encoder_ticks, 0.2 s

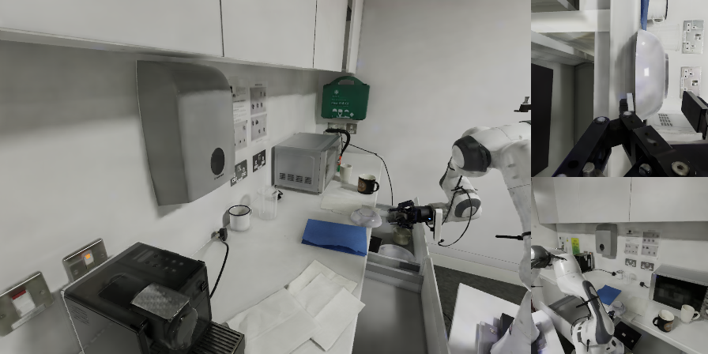R joints -33 38 -32 -119 92 79 -61, 458 -341 26, 82 54 -15, 12 9 99, 50. Camera 223 785 601, 61 -71 -36, -76 -65 -1
1669,2478,1681,698,3098,2948,1350,50

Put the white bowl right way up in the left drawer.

1649,2520,1698,737,3105,2909,1354,50
